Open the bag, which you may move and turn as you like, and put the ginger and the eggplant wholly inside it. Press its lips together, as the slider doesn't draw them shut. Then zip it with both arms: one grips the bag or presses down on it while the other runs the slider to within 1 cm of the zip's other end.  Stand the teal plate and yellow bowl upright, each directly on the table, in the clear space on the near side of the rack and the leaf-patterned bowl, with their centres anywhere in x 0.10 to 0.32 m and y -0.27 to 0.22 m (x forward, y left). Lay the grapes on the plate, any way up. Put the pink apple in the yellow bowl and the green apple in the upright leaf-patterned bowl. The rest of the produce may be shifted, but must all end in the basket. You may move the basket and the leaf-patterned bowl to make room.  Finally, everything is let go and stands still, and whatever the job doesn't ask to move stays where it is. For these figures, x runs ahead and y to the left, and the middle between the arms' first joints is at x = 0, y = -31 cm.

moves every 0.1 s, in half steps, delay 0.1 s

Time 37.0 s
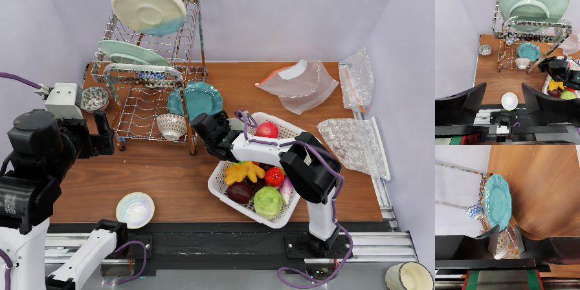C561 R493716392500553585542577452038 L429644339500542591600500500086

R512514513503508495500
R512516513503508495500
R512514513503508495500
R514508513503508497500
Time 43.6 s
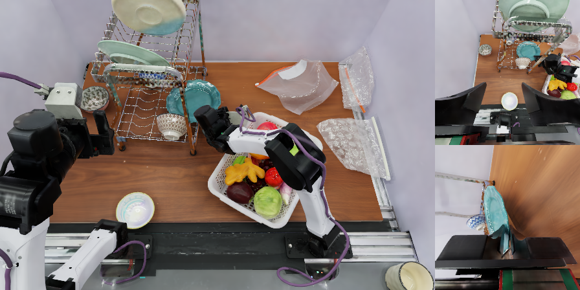C561 R493723406502549587537581454012 L429644339500542591600500500086

R509524489493498490490
R509524489493498490490
R508524491493498490490
R510524491493498490490
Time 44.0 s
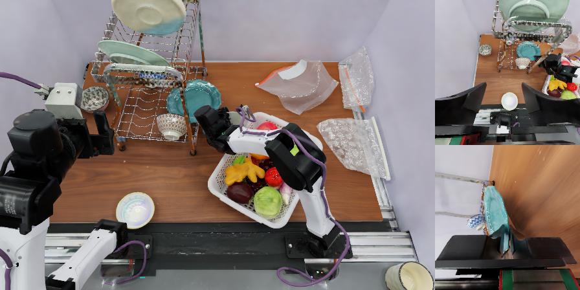C561 R493723406502549587537581454012 L429644339500542591600500500086

R508522491493498490490
R508522491493498492490
R508522491493498492490
R508522491493498492490
R508520491493498492490
R508520491493498492490
R508520491493498492490
R508520491493498492490
R506520492493498492490
R508520491493498492490
R506520492493498492490
R506520492493498492490
R506518492494498493490
R506518492494498493490
R506518492494500493490
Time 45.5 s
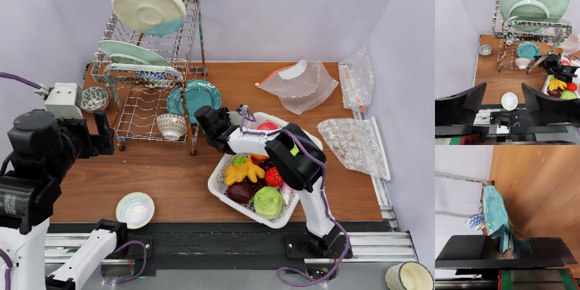C561 R493723405502549587538580454013 L429644339500542591600500500086

R506516492494500495490
R506516492494500495490
R507516494494500495490
R507516494494500495490
R507516494494500495490
R507516494494500495490
R504516493494500495490
R504516493494500495490
R504516493494500495490
R507516494494500495490
R507502496498500499490
R508488498503502503490
R506474500506502507490
R506458500509502510490
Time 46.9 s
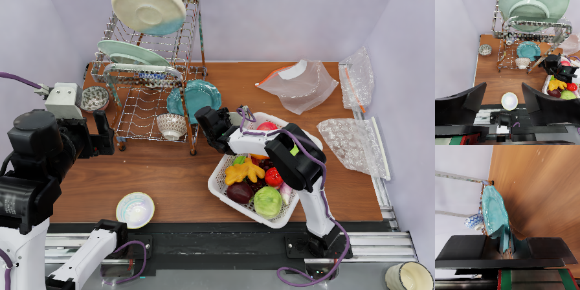C561 R493724405502549587538580454013 L429644339500542591600500500086

R506442505514504513490
R504426507518504518490
R501406512523506522490
R501384518527508528490
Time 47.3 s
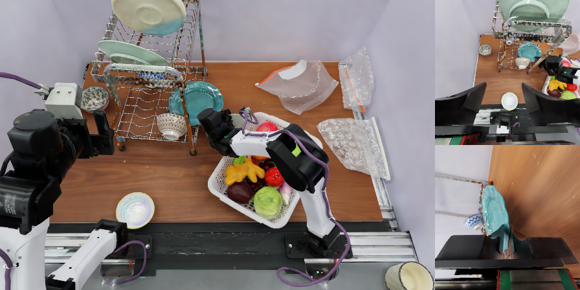C561 R495724404502548588539580455013 L429644339500542591600500500086

R500362523533508534490
R500342527538510539490
R496344530537510541490
R487346535537510541490
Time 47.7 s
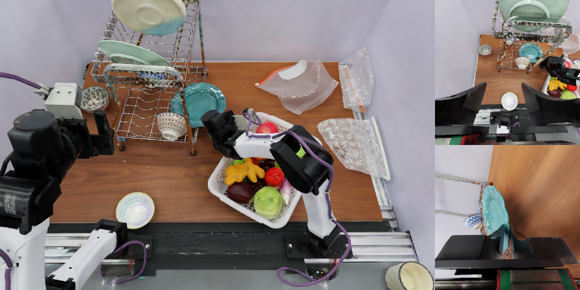C561 R498723402502548588541580455013 L429644339500542591600500500086

R480350537538510543490
R478350538538512543490
R478352538536512544490
R478352538536512546490
R477354536536510544490
